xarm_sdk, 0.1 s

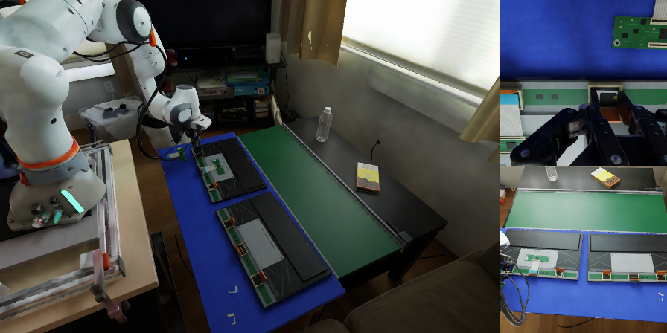R 409 400 53, 1 0 -100, 4 100 0, 27. Camera 236 -642 856, 30 69 -66, 92 -40 0
arm.set_servo_cartesian([409.0, 400.3, 52.8, 179.8, 0.3, 177.9])
arm.set_gripper_position(262)

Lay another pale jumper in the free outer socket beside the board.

arm.set_servo_cartesian([408.9, 400.1, 52.8, 179.9, 0.3, 177.7])
arm.set_gripper_position(56)
